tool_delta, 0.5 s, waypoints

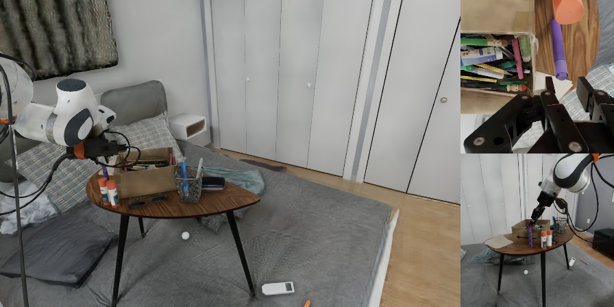R -470 417 896, -15 87 48, -96 -1 -28, 31. Camera 567, -1 41 91, 100 2 0

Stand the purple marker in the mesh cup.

R501501532500500500499
